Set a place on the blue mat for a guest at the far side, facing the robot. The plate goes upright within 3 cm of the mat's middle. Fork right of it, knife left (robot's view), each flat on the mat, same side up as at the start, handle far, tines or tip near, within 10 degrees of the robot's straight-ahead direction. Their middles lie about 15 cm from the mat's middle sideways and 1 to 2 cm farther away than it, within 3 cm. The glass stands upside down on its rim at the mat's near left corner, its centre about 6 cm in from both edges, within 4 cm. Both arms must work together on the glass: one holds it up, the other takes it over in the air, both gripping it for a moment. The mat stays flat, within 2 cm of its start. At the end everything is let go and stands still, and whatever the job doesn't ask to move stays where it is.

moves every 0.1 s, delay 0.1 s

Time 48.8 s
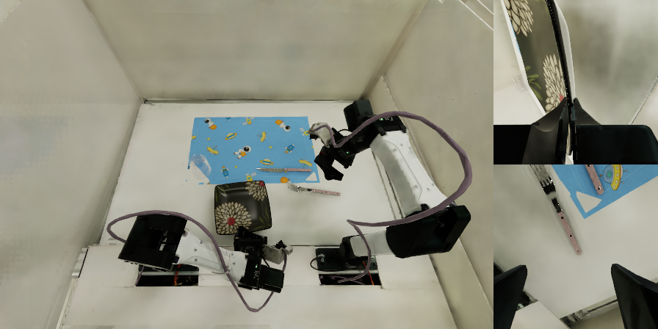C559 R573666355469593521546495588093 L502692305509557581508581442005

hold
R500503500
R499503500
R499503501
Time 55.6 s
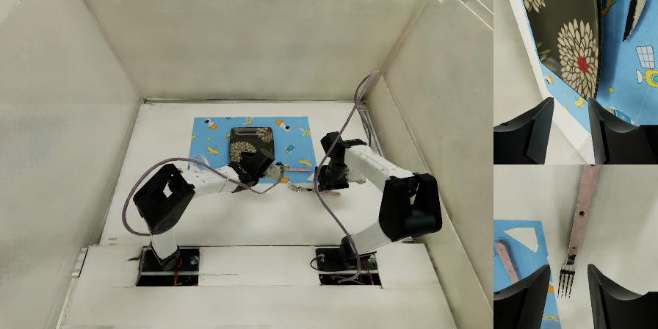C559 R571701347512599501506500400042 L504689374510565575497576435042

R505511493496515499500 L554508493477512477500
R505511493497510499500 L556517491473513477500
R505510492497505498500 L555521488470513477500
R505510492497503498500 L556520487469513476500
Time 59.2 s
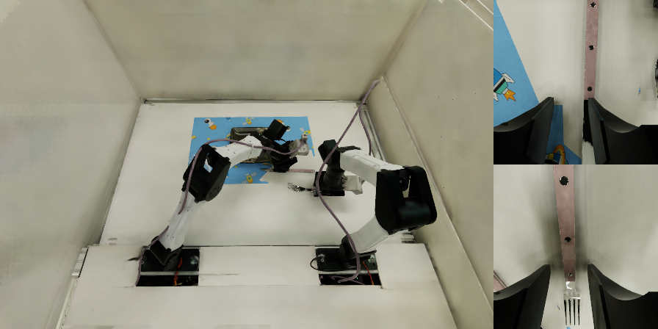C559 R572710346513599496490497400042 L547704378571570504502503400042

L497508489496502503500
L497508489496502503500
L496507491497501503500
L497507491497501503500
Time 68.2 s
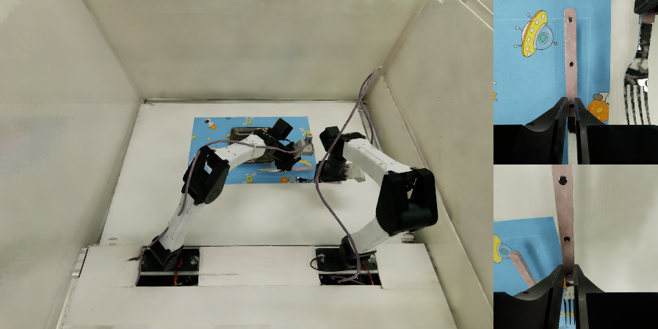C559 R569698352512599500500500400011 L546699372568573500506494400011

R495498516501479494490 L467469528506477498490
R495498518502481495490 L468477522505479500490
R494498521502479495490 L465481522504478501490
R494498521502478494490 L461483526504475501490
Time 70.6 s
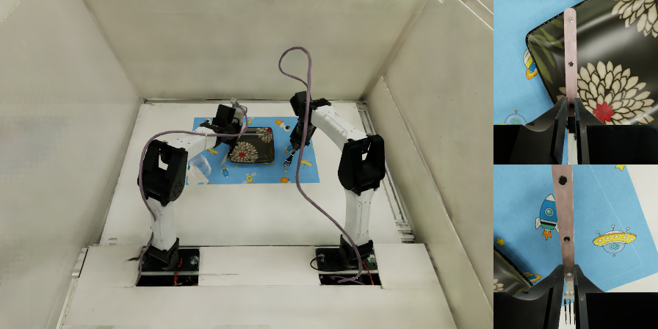C559 R554696391511596526589502455011 L486694404527574561592497462011

R488500526504477496490 L454503520504474503490
R488500524504480497490 L461504517503477502490
R486502524504477496490 L460512516502476503490
R485502525503475496490 L462519516501476503490
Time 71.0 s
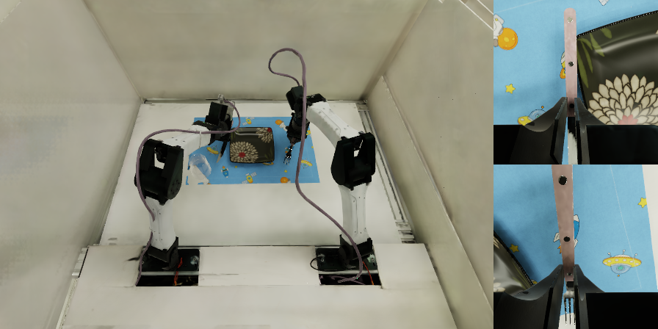C559 R552696399508595531596501471011 L475693409516573566598497480011

R484503529504474496490 L469522513501479504490
R485505527503474497490 L475521510501481504490
R489507517502479497490 L482516508503486503490
R492507511502483498490 L487514507504489503490
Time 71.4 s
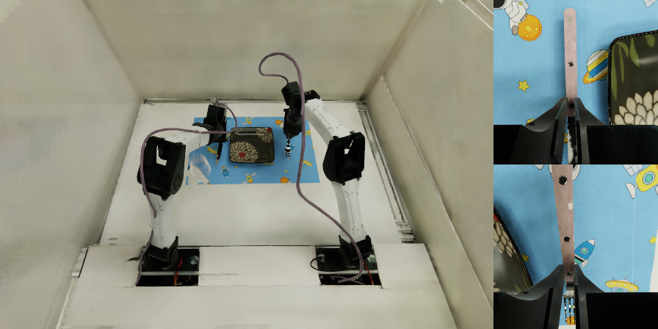C559 R548697408503594535600499492011 L469700411505575566600498494011

R494510505502488498490 L489514505504492503490
R494513504502492499490 L488516502502493504490
R494521506502495500490 L488516499501494504490
R494528507502497500490 L488513499500494504490
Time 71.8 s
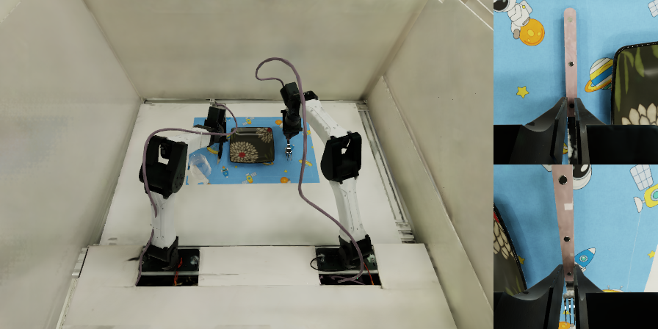C559 R547700409502594534600497502011 L469702412504573568600497497011

R494527508503497501490 L488510498501494504520
R494525508503498501490 L488509498501494504520
R495518508504498501490 L488508498501494504518
R494510509504498501490 L488508497500494504500
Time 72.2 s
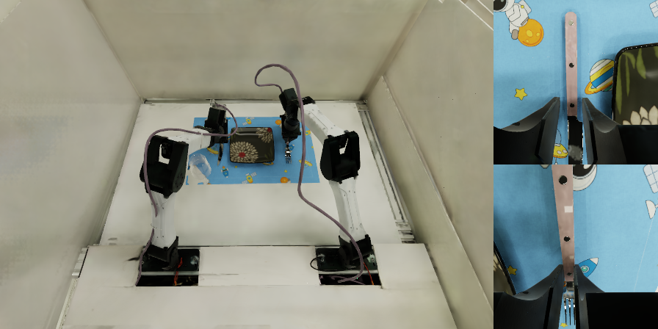C559 R547706409502595533600497504011 L469703413504572569600497497029

R494509508504498501515 L488502496499494504500
R495508508504498501515 L487496496499494505500
R495507508504499501514 L488483496499495504500
R496506506503499501500 L490470496499496504500
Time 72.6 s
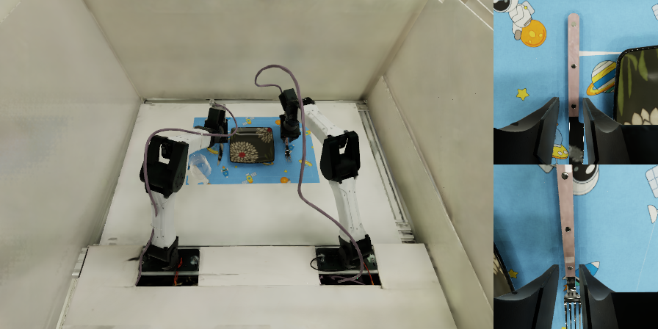C559 R547707410501594534600497504024 L468703413503572569600497499030

R496499505 L489465491500496503500
R496493503 L489459488502496503500
R497479503 L486453478504496502540
R497467503 L484454468503497502540
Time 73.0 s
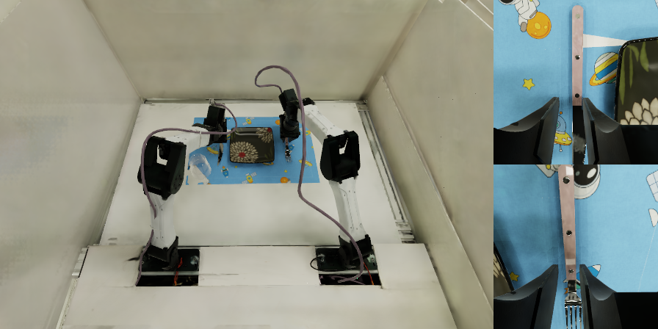C559 R547707410501594535600498504024 L467699411502574567600498499035

R499466496 L482460463501497503540
R502474486 L483463466500497503527
R507480472498499499540 L486471476499497503522
R508471468500498499540 L488480482498497504511
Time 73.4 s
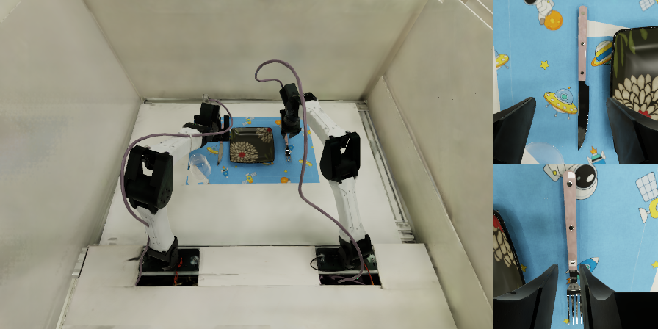C559 R547702410501594534600497504030 L465686403502571570600497499089

R506458475504499501540 L489487486498497504500
R503451485507499502532 L490492489498497504500
R501456491507499502527 L492490493499497503500
R501467491505499501514 L492489495501497503500
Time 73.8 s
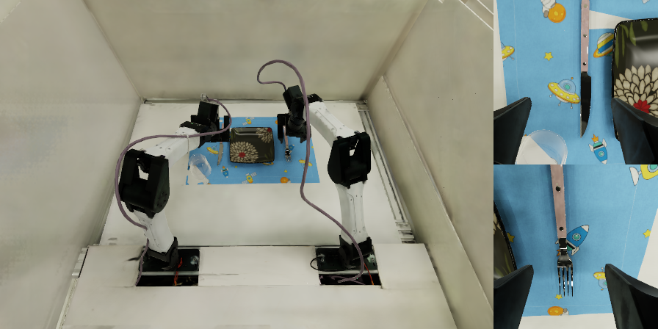C559 R550696402502594533600497504086 L464685400502573568600498499094

R502476489 L493488496501497503500
R502479488 L493487497502497502500
R501479491 L493487497502497502500
R500476493503499501500 L494487498502497502500
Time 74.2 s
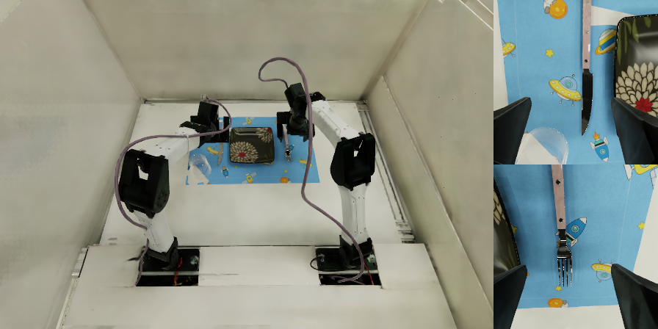C559 R550693400502594533600497504093 L463685399501574567600499500094

R500474494504499501500 L496489499502498502500
R500473495504499501500 L498495500
R499472496504499501500
R499474497504499501500
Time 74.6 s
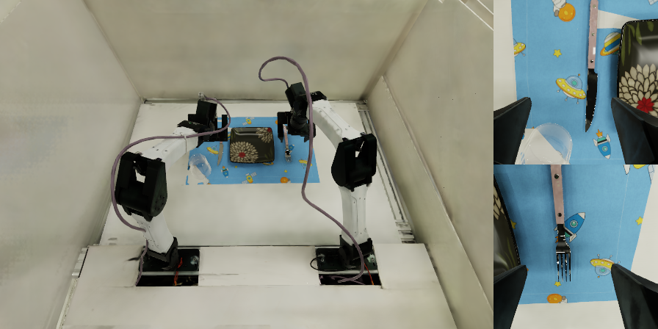C559 R551691399502595532600497504093 L462682399498573569600501502094

R499475498505499501500 L502500501
R498476500505499502500 L503500502
R498476501506499502500 L503500502
R498476501506499502500 L503500502
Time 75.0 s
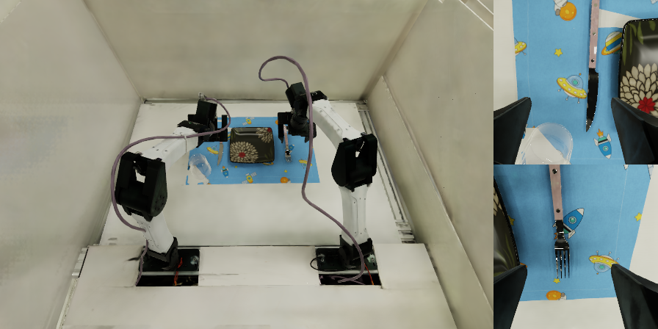C559 R551691398502595531600496504093 L462682399497573569600501502094

R498476501506499502500 L502500501
R498478501505499501500
R498486500503499501500 L500502501
R498497500 L500502501
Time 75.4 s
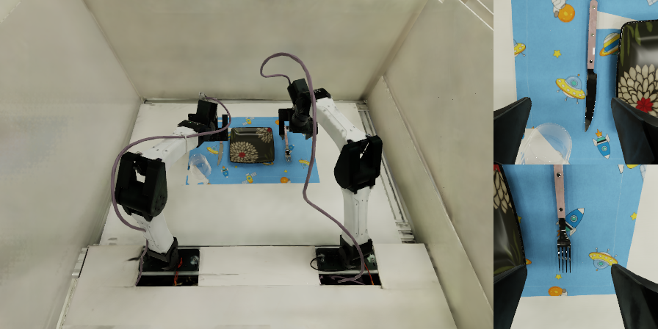C559 R551685398500593536600498505093 L462681399498572569600501502094

R499504500 L500502500
R500505500 L500502500
R500505501
R500505501
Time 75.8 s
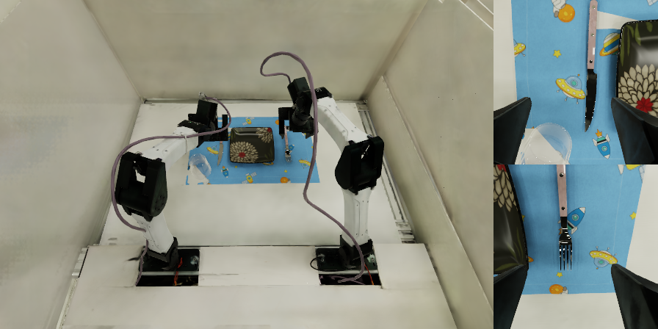C559 R551684398500593537600498505093 L462681399498572569600501502094

R500505501
R500506501
R500506500
R500506501
R500506500
R500505500
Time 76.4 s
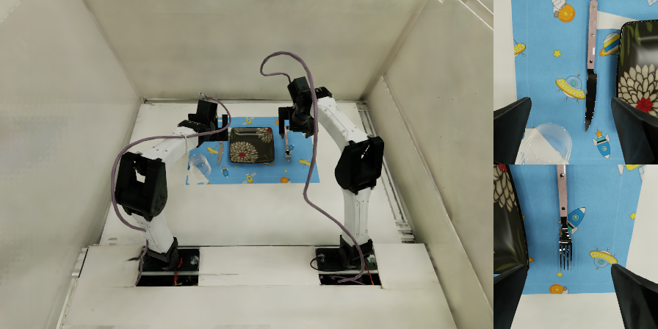C559 R550684398500593537600498505093 L462681399498572569600501502094

R500504500
hold
hold
L500502500
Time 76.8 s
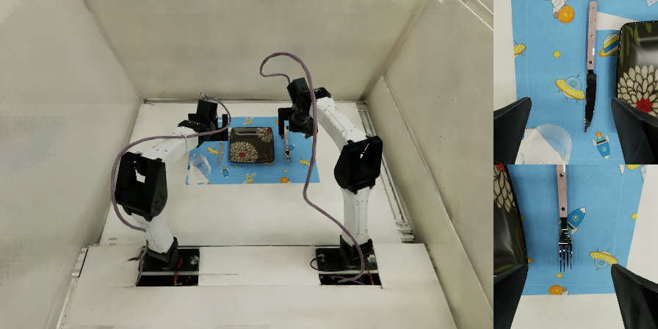C559 R550685398500593536600498505093 L462681399498572569600501502094

L500502500
L500502500
L500502500
L500502500
L499502500
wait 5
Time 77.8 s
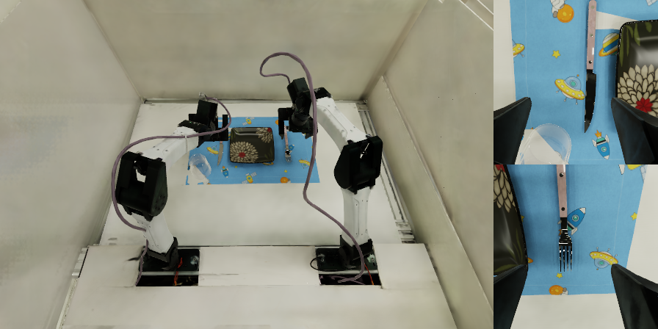C559 R550685398500593536600498505093 L462681399498572569600501502094

hold
hold
hold
hold
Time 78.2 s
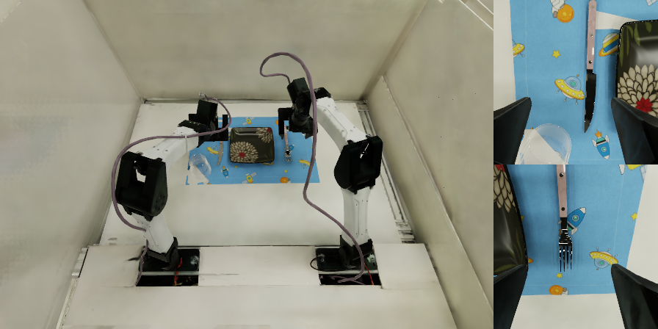C559 R550685398500593536600498505093 L462681399498572569600501502094

done
